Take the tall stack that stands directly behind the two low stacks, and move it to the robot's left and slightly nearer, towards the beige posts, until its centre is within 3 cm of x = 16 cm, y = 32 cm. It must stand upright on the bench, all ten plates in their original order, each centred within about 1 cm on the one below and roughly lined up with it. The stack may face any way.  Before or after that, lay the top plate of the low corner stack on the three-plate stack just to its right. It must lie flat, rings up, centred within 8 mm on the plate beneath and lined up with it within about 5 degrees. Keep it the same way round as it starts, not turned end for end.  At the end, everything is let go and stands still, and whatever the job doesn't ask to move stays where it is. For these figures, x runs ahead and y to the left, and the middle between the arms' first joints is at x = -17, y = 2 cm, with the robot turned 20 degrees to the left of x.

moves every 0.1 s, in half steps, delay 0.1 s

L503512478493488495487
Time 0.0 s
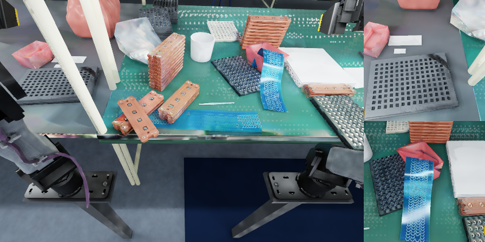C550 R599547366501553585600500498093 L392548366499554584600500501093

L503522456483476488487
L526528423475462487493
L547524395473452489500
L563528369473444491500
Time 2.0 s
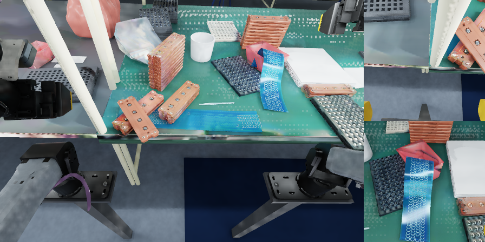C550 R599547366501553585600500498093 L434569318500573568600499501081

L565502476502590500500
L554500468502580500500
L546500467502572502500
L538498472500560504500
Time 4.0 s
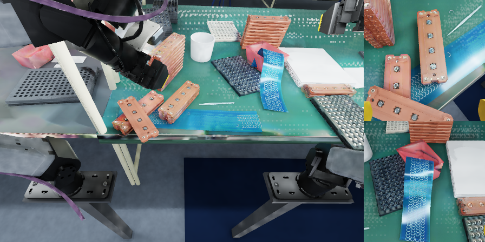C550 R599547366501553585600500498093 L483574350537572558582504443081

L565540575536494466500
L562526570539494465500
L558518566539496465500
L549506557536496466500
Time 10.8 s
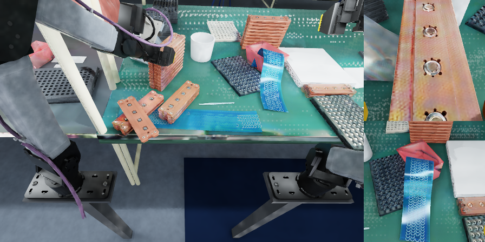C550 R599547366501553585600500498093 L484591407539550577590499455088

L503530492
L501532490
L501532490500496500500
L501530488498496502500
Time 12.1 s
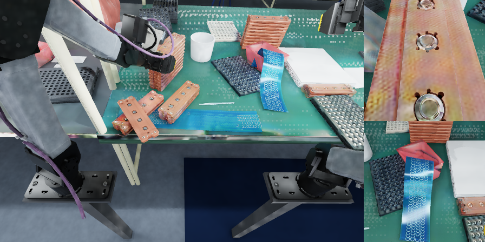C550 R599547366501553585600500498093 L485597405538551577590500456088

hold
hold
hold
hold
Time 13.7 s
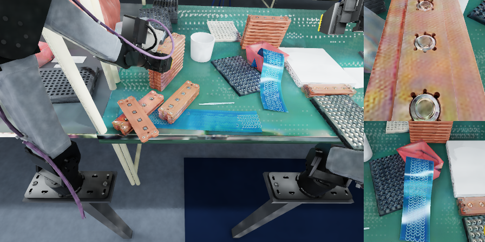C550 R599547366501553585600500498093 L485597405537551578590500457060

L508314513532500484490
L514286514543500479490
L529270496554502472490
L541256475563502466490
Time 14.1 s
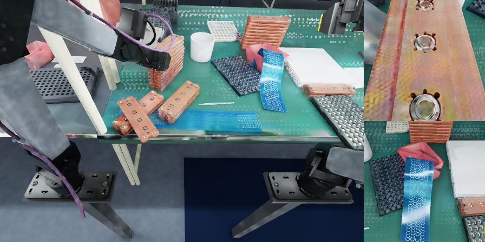C550 R599547366501553585600500498093 L483594402536556575590500457060

L560272439568506458490
L568302404566508452490
L564360393558508453490
L559396402552506452490
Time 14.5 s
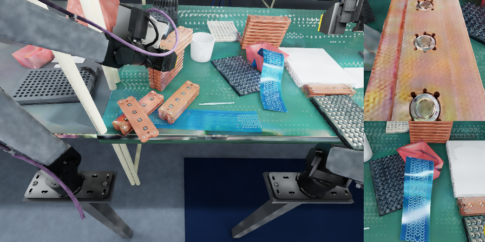C550 R599547366501553585600500498093 L491585387544547577587499451060

L545414427548502454490
L537414446548498452490
L530396473548496452490
L531380494549494450490
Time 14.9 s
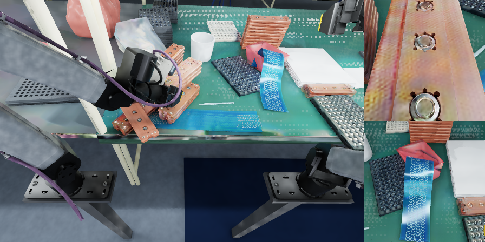C550 R599547366501553585600500498093 L495601366549551571583499444060

L530372518544492453490
L529378528539492459490
L528390534535492464490
L526404533530492469490
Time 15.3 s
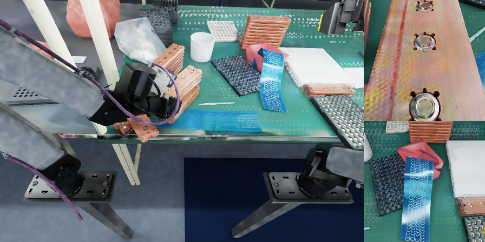C550 R599547366501553585600500498093 L495605361550549571582499443060

L526408531528494469490
L526408531528494469490
L528400534530494467490
L532394536530494467490
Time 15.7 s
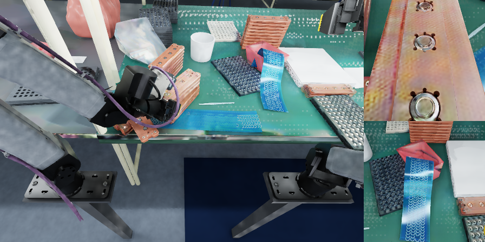C550 R599547366501553585600500498093 L494607360549551571583500444060

L532390536532494466490
L532388536532494466490
L532388536532494466490
L532390536532494466490
L532390536532494466490
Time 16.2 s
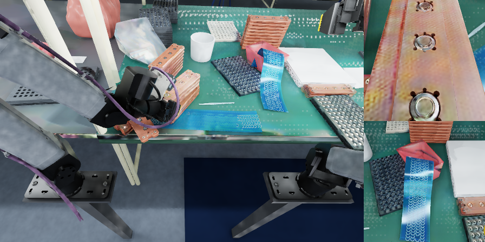C550 R599547366501553585600500498093 L494608360548551571583500444060

L532392534530496467490
L530400532528498469490
L529410528524500473490
L524426521521500476490
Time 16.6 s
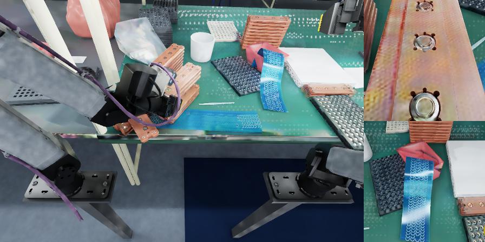C550 R599547366501553585600500498093 L496602363549544575584499446060

L514448514514500484490
L507472507509500489490
L504488502505500495490
L502496500
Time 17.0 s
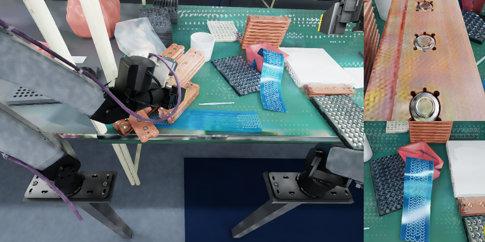C550 R599547366501553585600500498093 L498594365552534578584496446060

hold
L500504498
L500504498
L500504498
L500504498
L500504498
L500504498
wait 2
L498516500498500504490
L498526500495500505490
L496550498491500511490
L494572497484500516490
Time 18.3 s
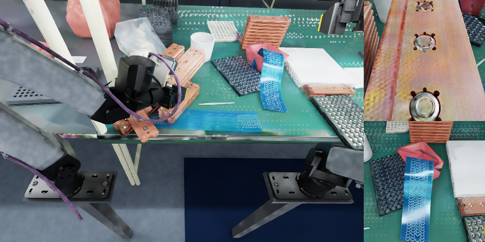C550 R599547366501553585600500498093 L499594365552534578584496446060

L493586495481500520490
L491588493481500522490
L491574493484500518490
L491560493486500514490
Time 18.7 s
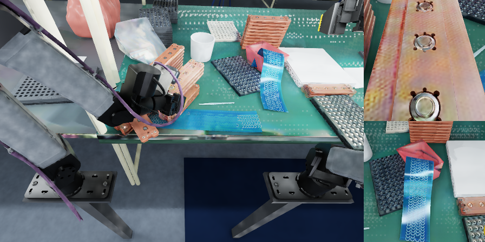C550 R599547366501553585600500498093 L498604365549543575584498446060

L491548493488500513490
L491546493488502513490
L491544493491500511490
L491542493491500511490
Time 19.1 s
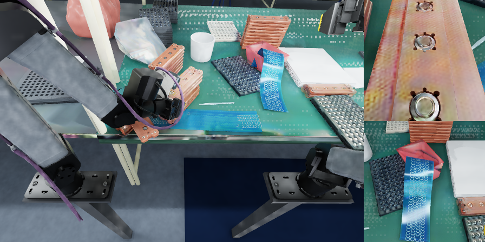C550 R599547366501553585600500498093 L498609364548548574584500446060

L493536495491502509490
L495526495493502507490
L495522495495500505529
L495522495495502505529
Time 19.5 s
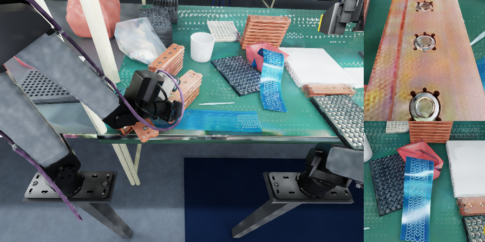C550 R599547366501553585600500498093 L497611364547549573584500446062

L493524495493502507525
L478562479481502522500
L471584472474502529500
L471584470474502529500
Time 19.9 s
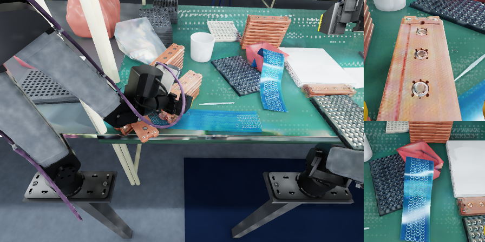C550 R599547366501553585600500498093 L501603367551538577584497446088

L464584465472500531500
L459582459469500534500
L451560454470500533500
L448534447474500529500
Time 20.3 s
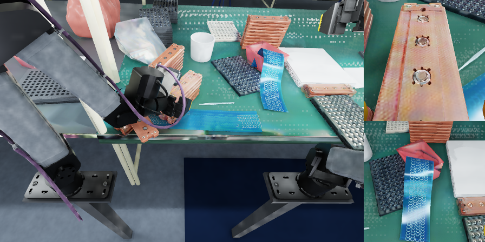C550 R599547366501553585600500498093 L499606366549543576584499446088

L449496443479500522500
L445482437481500522500
L444484433479500524500
L442488432476500527500
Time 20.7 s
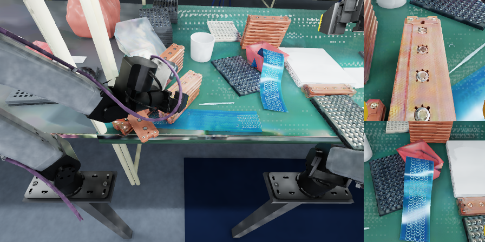C550 R599547366501553585600500498093 L496596361550542575584498445088

L449492457474498527500
L456486482474498527500
L465492526472494527493
L467496558471494525493
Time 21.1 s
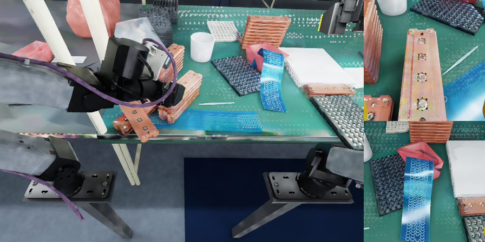C550 R599547366501553585600500498093 L493585359550544575584498445087

L468512597469494526495
L473530618464498528500
L474538626463500526500
L476536624465502522500
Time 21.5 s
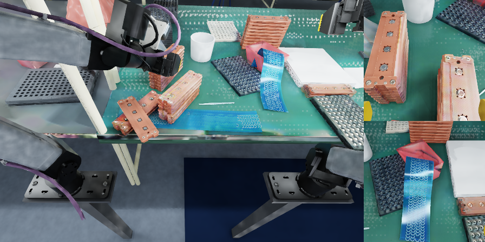C550 R599547366501553585600500498093 L489579381539551577589500455081

L479532602468504516500
L482532582472506515500
L484534548472506511500
L485536526475506509500
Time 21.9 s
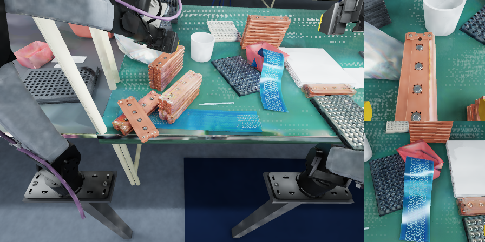C550 R599547366501553585600500498093 L487577404534556576591501459081

L488540499475506509500
L490544483477506509500
L491544475477506509500
L491544475477506509500
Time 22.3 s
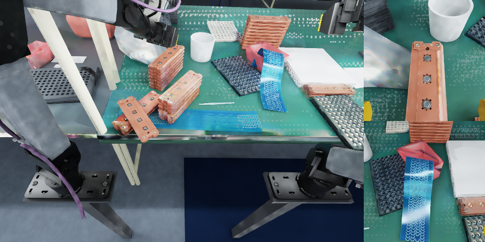C550 R599547366501553585600500498093 L486577409533556576591501459081

L491544475477506509500
L491544475477506509500
L491542477477504507500
L491536479481504508500
L492528483485502506500
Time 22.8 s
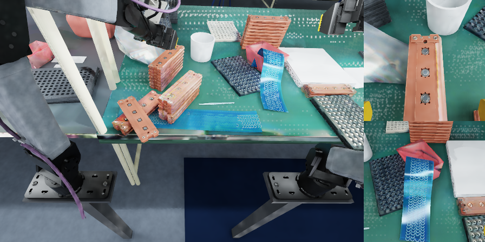C550 R599547366501553585600500498093 L486579408534560572590501457081

L494520485489502505500
L495512489492500503500
L497506496
hold
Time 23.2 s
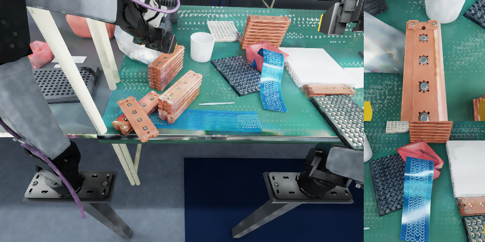C550 R599547366501553585600500498093 L485582406534565569590500456081

hold
hold
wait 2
L499514496492496503500
L497528492483494508500
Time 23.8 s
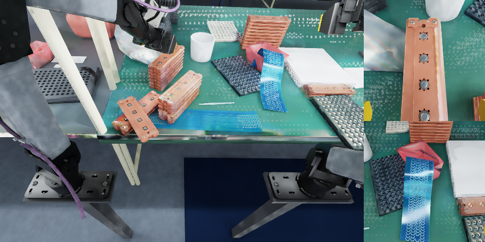C550 R599547366501553585600500498093 L485582406533565568590500456081

L503542494472494515508
L506550497465494520508
L510556501459498521505
L502564502455500525500
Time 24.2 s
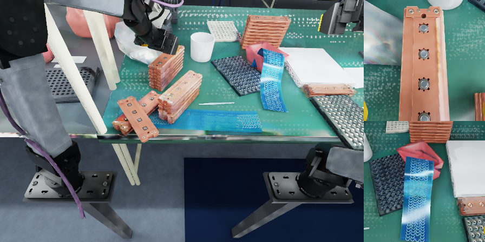C550 R599547366501553585600500498093 L486587408530574560590499457088

L501562506463502520500
L501558510472502517500
L503552504482502512500
L503542508493502507500
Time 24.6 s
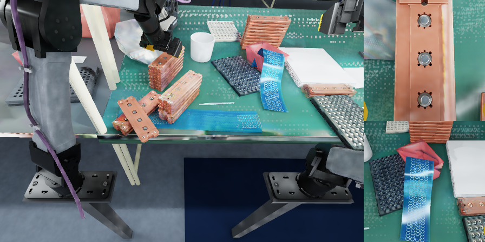C550 R599547366501553585600500498093 L488595413524584548590499456088

L503540506497502506500
L503540508
L505544511
L506542513
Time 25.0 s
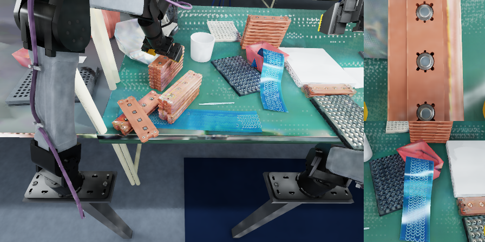C550 R599547366501553585600500498093 L489600413523586545590499456088

L505536511
L503534506
L502536502
L500538500
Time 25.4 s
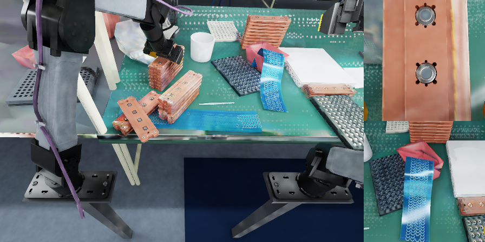C550 R599547366501553585600500498093 L490603415523586546590499456088

L500542498
L499544496496500503500
L497542494495500505500
L497536492495500505500
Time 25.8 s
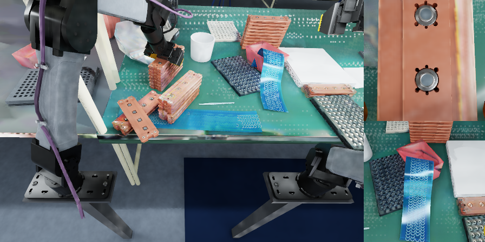C550 R599547366501553585600500498093 L490605416523586546590499456088

L497528492
L499524494
L499522494
L497522494
L499520494
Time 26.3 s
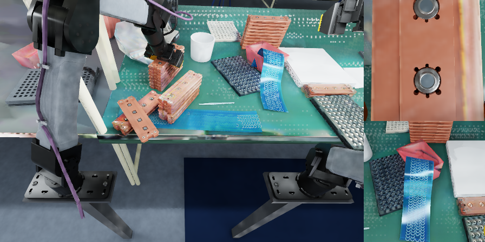C550 R599547366501553585600500498093 L490607416523586545590499456088

L499516494
L500510496
hold
hold
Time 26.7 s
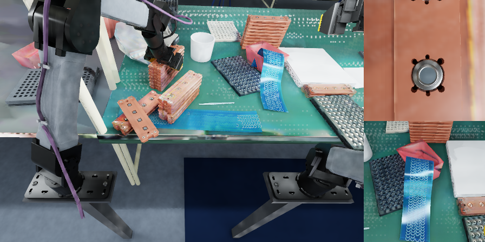C550 R599547366501553585600500498093 L489610415522587544590499456088

hold
hold
L498500500500500500460
L498500500500500500460
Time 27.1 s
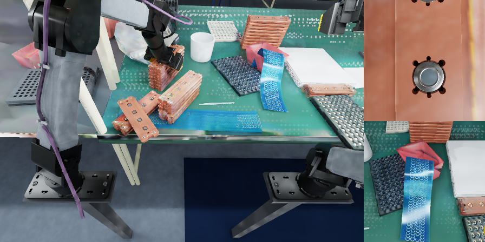C550 R599547366501553585600500498093 L489610415522587544590500456079

L500498500500500500460
L502498498500500500460
L502498498500500500460
L500498500500500500460
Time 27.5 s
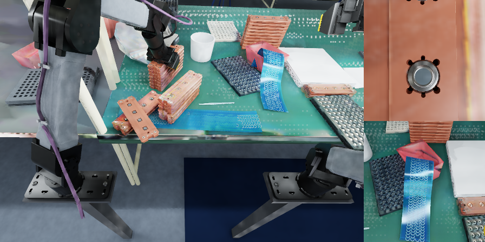C550 R599547366501553585600500498093 L489610415522587544590500456060

L500490502
L500480502502500498490
L503456504506500497490
L505434507509500495490
L507404511513500494490
L506374515517500492490
L510346515521500491490
L516318518528502485490
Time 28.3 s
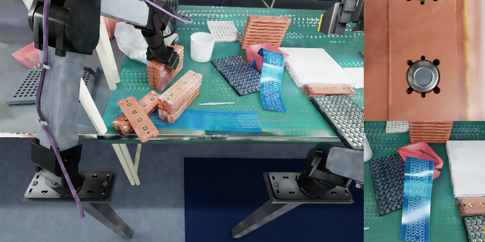C550 R599547366501553585600500498093 L489609414521588542590500456060

L526296505536502482490
L533274490543504477490
L547266449548508474490
L559272417550510470490
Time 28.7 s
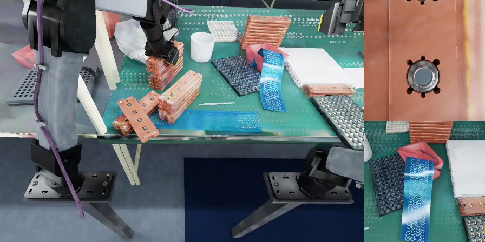C550 R599547366501553585600500498093 L489601411521589541589500455060

L565314385544510469490
L569354382540508469490
L565398397534506470490
L559422413532502470490
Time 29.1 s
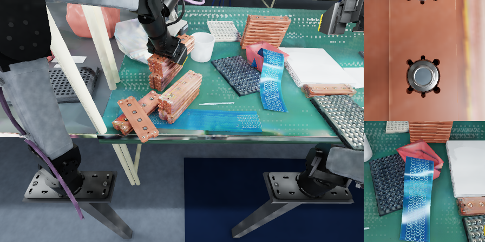C550 R599547366501553585600500498093 L497588388528585544584500446060

L547430445530496471490
L540430471532494472490
L534420502530492471490
L528418520530490473490
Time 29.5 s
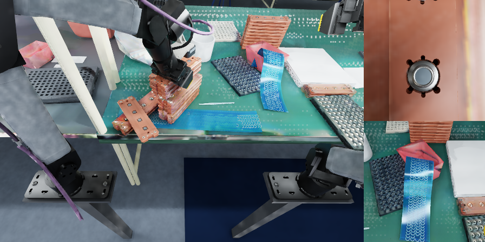C550 R599547366501553585600500498093 L500596370528588539582500442060

L525416529527490475490
L525420529527492477490
L525422527525494477490
L525424525525496479490
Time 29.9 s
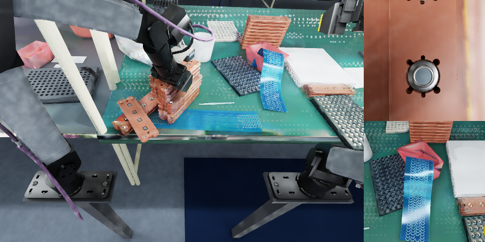C550 R599547366501553585600500498093 L500598369526588540583500444060

L527422528525496477490
L529418530525496477490
L529418530525496477490
L529418530525496477490
L529418530525496477490
L529418530525496477490
L527420530525496477490
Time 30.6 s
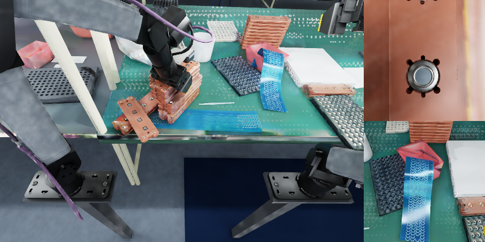C550 R599547366501553585600500498093 L500598369526588540583500445060

L525424527523498479490
L521438523518498484490
L516460518511498489490
L511480511507500495490
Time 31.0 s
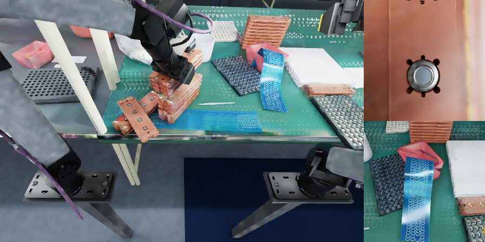C550 R599547366501553585600500498093 L502590372532582548584499446060

L505496505
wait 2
L500510500498500502490
L500518500496500503490
L502538500491500507490
L502558502489500511490
L502570502486500514490
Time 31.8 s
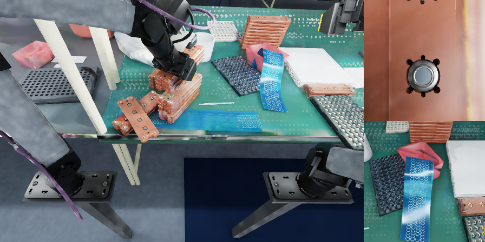C550 R599547366501553585600500498093 L503589373533581549584498446060

L500580500484500516490
L498574498484500516490
L498562498486500512490
L498556498486500512490
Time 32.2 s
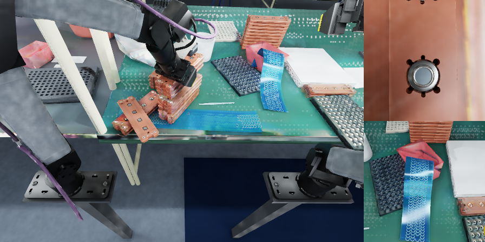C550 R599547366501553585600500498093 L503595373530584545584500446060

L498556498487500510490
L497554496489500511490
L495552493489500511490
L493546493489500511490
